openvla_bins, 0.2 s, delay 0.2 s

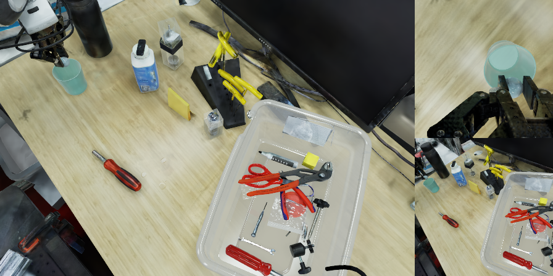R -371 -201 872, 1 46 89, 18 -87 45, 24. Camera 813, 0 -46 -89

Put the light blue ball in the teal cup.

127 132 137 128 128 128 0
